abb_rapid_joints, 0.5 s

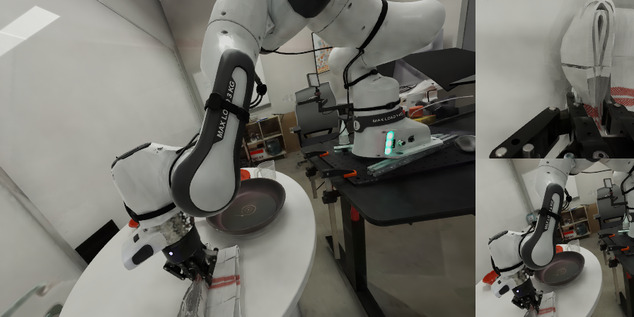R joints 28 54 2 -88 -4 143 -60, 600 350 26, 1 -1 -100, -100 -5 -1, 19. Camera 376 574 380, 20 -93 -30, -95 -11 -30
MoveAbsJ [28.5,53.9,2.0,-88.1,-4.1,142.9,-59.9], vmax, fine, tool0;
g_MoveTo 18.8;

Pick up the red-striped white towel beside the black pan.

MoveAbsJ [27.5,58.2,2.7,-80.4,-4.0,139.3,-62.1], vmax, fine, tool0;
g_MoveTo 0.3;
